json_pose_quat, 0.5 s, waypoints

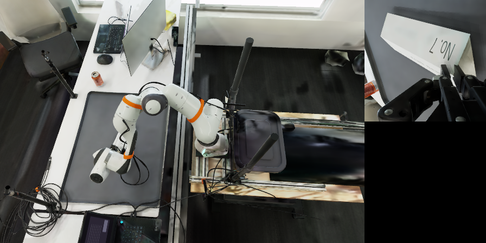R -572 -85 59, -2 72 -69, -14 -68 -72, 13. Camera -101 -597 1481, -4 46 -89, 100 7 0
{"arm": {"position": [-0.572, -0.085, 0.059], "rotation": [0.393, -0.917, 0.061, 0.036], "gripper": 0.013}}

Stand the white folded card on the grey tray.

{"arm": {"position": [-0.577, -0.090, 0.042], "rotation": [0.399, -0.913, 0.068, 0.047], "gripper": 0.000}}
